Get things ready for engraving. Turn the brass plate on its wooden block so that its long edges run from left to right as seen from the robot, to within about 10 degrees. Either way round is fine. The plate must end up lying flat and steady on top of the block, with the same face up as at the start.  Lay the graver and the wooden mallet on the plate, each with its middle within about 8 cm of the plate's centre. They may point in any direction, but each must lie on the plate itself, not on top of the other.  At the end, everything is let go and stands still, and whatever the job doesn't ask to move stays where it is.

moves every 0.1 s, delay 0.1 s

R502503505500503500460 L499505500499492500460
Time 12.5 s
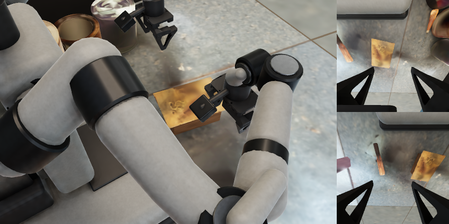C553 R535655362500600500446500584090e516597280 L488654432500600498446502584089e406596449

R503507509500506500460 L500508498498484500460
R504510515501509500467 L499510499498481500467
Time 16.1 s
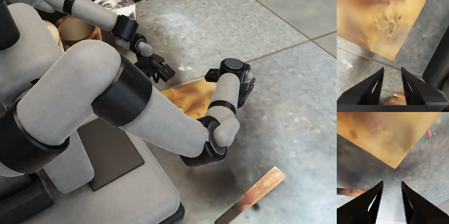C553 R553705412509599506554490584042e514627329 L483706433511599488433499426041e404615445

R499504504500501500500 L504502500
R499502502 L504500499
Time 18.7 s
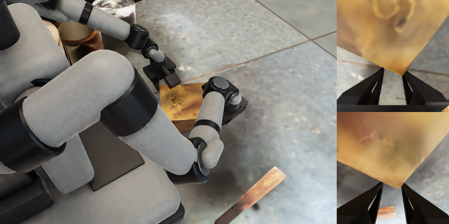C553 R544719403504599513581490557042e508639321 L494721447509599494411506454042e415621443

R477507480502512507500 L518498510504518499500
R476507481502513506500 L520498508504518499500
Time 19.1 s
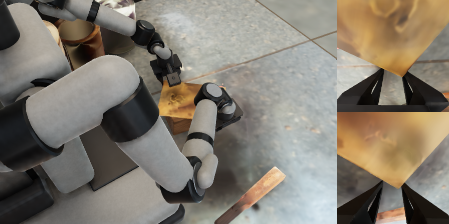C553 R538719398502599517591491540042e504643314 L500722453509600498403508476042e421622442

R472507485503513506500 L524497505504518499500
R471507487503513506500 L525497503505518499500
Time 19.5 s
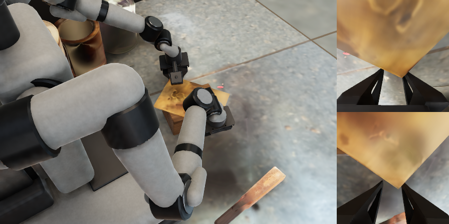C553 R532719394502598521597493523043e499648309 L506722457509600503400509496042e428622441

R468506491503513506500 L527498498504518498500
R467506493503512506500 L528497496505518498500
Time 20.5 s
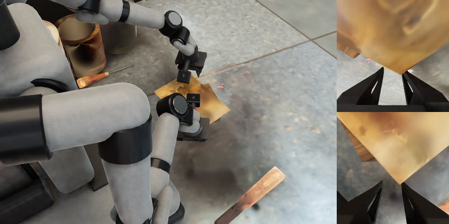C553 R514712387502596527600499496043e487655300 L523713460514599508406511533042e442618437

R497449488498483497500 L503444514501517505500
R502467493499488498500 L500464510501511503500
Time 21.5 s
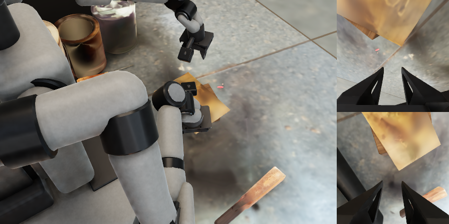C553 R514700385501596527600497508043e496647296 L524701463513599507411509544042e443612439

hold
hold
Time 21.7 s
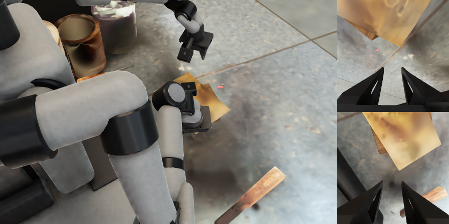C553 R514700385501596527600497508043e496647296 L524701464512599507411508544042e443612439

hold
hold
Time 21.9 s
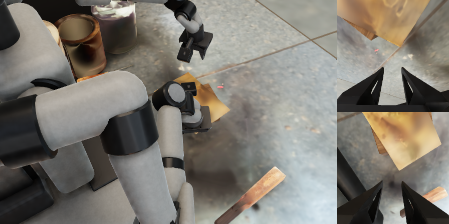C553 R514700385500596526600497509043e496647296 L524701464512599507411508544042e443612439

hold
R505502496499494499532 L497500500500501501500
R510504493499488497532 L494501500
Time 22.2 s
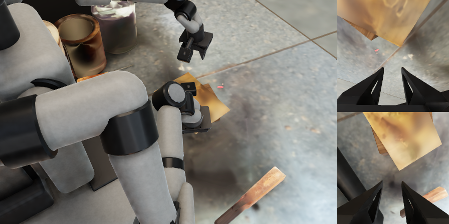C553 R514701385499596527599498512055e497646295 L523701463512599507411508545042e443612439

R518505488498485495519 L488501500500502503500
R519506487497483495500 L485501500500503504500
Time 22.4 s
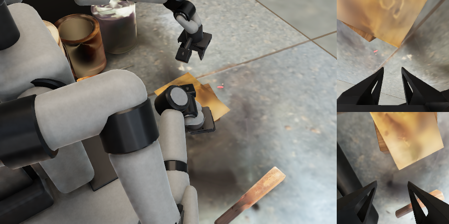C553 R516702383499597526597495523074e499643292 L521701463510599507411506546042e442611440

R521506486497482495500 L479501500500504505500
R520506487498482495500 L476501500500505505500
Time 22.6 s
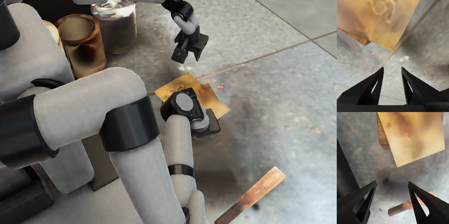C553 R519703380498597524593493536074e502639289 L517702463506600506413503549042e440611441

R520506487498483495500 L473501501500505505500
R521506486498483495500 L472501502500505506500
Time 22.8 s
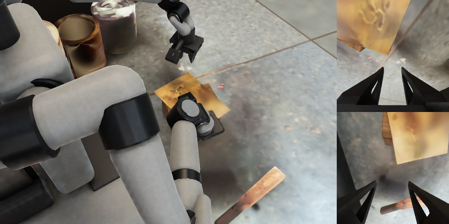C553 R521705378497598522587491549074e504635286 L511703462503600506415499553042e437610442

R523504487498483495500 L472500501500506506500
R523504487498483495500 L473500500500506506500
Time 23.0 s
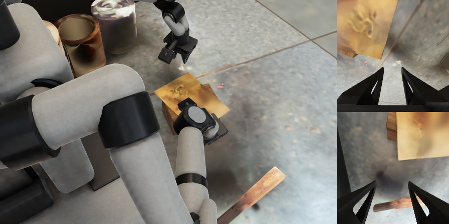C553 R524707375497598520579490560074e505631284 L505704462498600506418495556042e435609443

R523504488498483494500 L474500500500505506500
R524504488498483494500 L473501501500505506500
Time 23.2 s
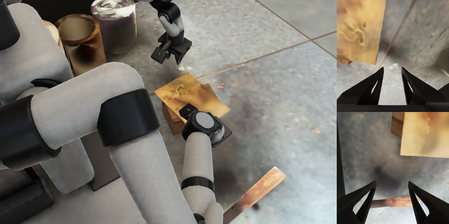C553 R528709372496598519568489572074e507628282 L498705462492600506421490561042e432607444

R524503488498482494500 L473501501500506506500
R525502488498482493500 L473501502501506506500
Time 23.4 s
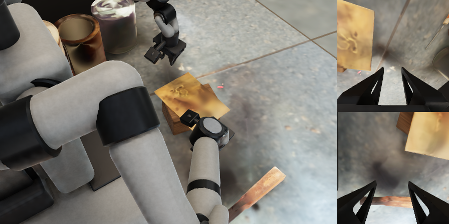C553 R531710370496599517558488581074e508625282 L492705462488599506424487564042e430606445

R525503488498483493500 L473502503501506506500
R525503489499483494500 L473503503501506506500
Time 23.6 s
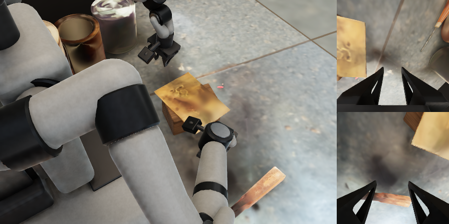C553 R533711368497599515549488586074e509624281 L488706461485599506427485567042e429606445

R525503489499483494500 L473504504501506506500
R525502489499482493500 L473505503500506506500
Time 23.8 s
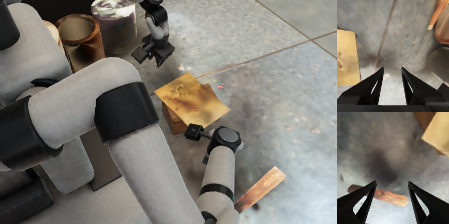C553 R536712365498599514538488592074e509622282 L482707462481598508431481570042e427605445

R525502490499482493500 L474506503500505505500
R525503490499482494500 L474507503500504505500
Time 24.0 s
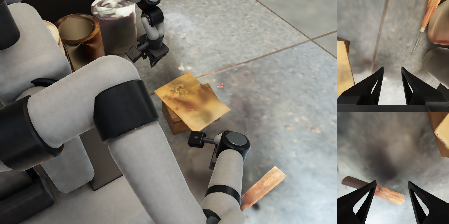C553 R541714361499599512521489597074e511620282 L475708463476597510435477573042e426605446

R525503492499482494500 L473508501500504504500
R522502495500482494500 L473509502500503503500
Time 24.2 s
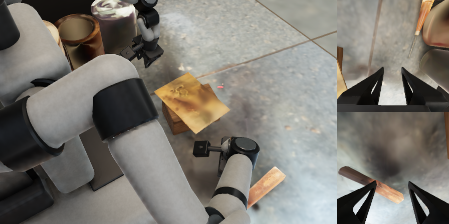C553 R545715358501599510508490599074e511620283 L470710464473596511438475574042e423605446

R521501496500482494500 L473509503500503502500
R522502495500482494500 L472510504500502503500
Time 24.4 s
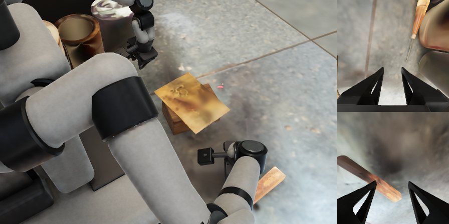C553 R547716356502600510498491600074e512620284 L466711464472595511440474575042e422605446

R522502495500482495500 L473511503499502503500
R521502495500482495500 L474511503499503503500
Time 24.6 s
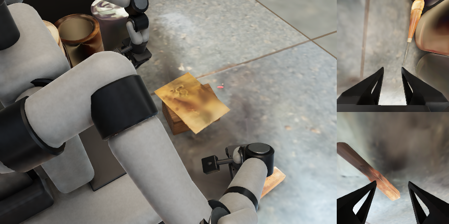C553 R551718353504600509481492598074e513620286 L459713465470595512442472577042e419605446

R520502496500482495500 L474511504500503503500
R520503496500482495500 L474512504500503503500e488507500
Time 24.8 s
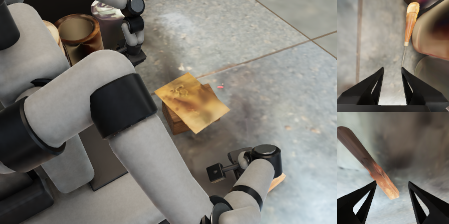C553 R554719351506599509471493596074e514620288 L455715466468594513444471578042e418606446

R513500500500489497500 L485507502e491506500
R512499501500491497500 L487507501499501501500
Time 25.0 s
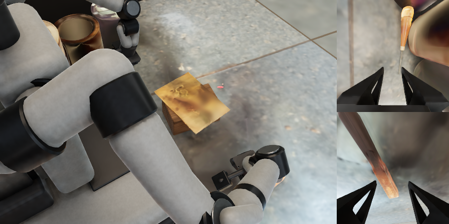C553 R557720349507599508461495592074e514621289 L449718466465593513447469579042e416607446

R513500500500488497500 L489506502
R514501498500489496500 L487506504500501501500
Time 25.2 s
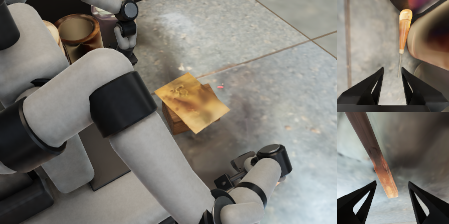C553 R558720349508599508455496589074e515621290 L447718467466593513448469580042e415607446

R510499501501494497500 L491505502
R507499503501495498500 L495504501
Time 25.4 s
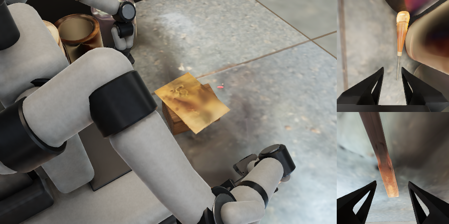C553 R560721348509599509451497587074e515621291 L445719467464592514449469580042e414608446

R508499501500494498500 L494504502499501500500
R509499501500494498500 L493504503
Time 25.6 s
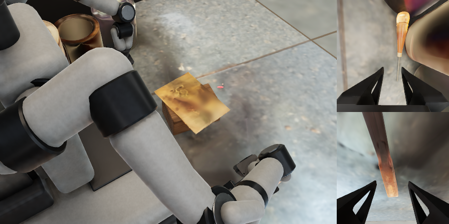C553 R561721347510599509447498585074e515621292 L444720467465593513450469581042e414608446

R507499502500495499500 L493503503
R506499503501495499500 L494502503500500500500
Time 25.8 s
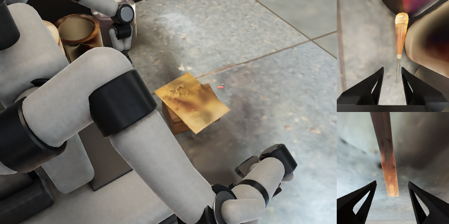C553 R562721346510599509444498583074e515621293 L443721467464592513450469581042e414608446

R506499502501495499500 L494502503
R506499501500495498500 L495503503501500500500
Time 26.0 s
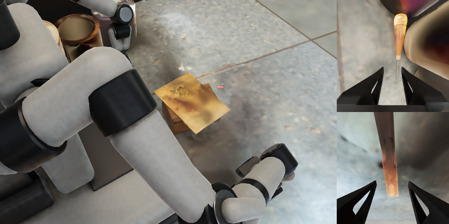C553 R563721346510599509442498582074e515621293 L442721468464592513451469581042e413608446

R505499502500496498500 L496503503
R503498504 L498502502
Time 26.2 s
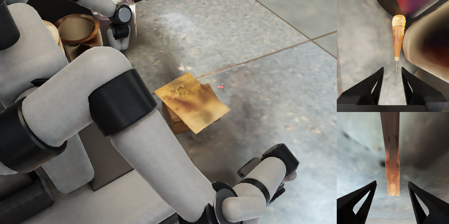C553 R564721346511599509440499580074e515621293 L440721468463592514451468581042e413608446

R502499504
R501499504
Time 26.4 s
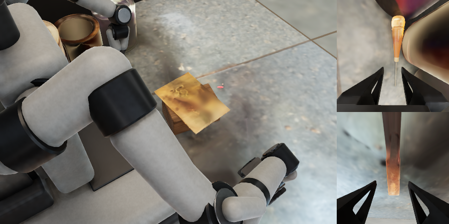C553 R564721346511599509440499580074e516621293 L440721468463592514451468581042e413609446

R501499503
R501499504
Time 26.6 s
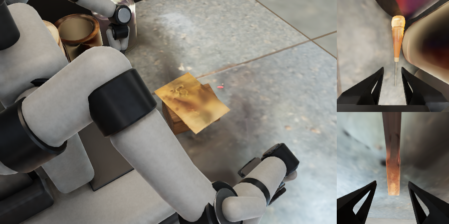C553 R564721346512599510440499580074e516621293 L440721468464592514451469581042e413609446

R501499503
R500500502
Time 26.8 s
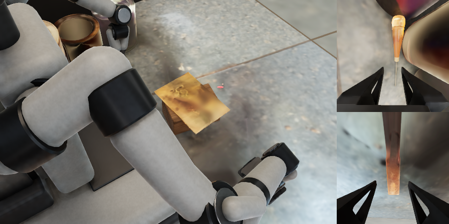C553 R564721347512599510439499580074e516621294 L440722468464592514451469581042e413609446

hold
hold
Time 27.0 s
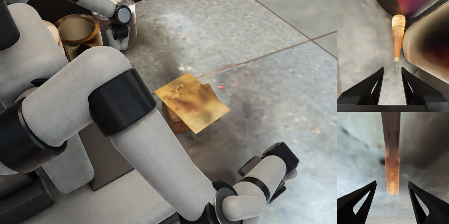C553 R565721347512599510439499579074e516621294 L440722469464592514451468581042e413609446

R500505500 L495508503500500501500
R499510499 L490516506
R498516500500499501500 L488521505
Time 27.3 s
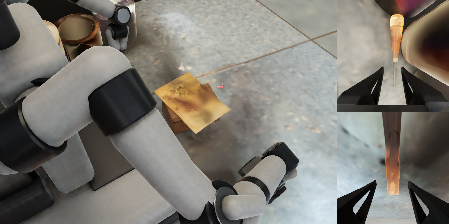C553 R565722346512599510439500579074e516622295 L437724471462591515451467581042e413610446

R498518501 L494519501
R497516501 L498514501
